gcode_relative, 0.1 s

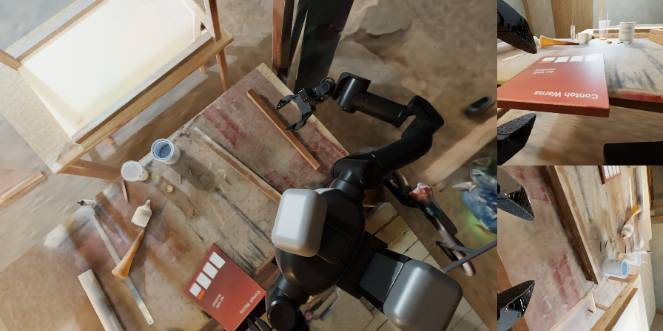R 310 -357 218, 44 63 -64, 82 -57 0, 92. L -48 466 67, 86 -10 -50, -50 6 -87, 92. Camera 241 13 1335, 7 -11 -99, -85 -53 0

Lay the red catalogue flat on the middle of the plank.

T1 G91 G1 X0.0 Y0.0 Z0.0 A0.0 B0.0 C0.0 S92.3
T2 G91 G1 X-0.5 Y-0.1 Z-5.2
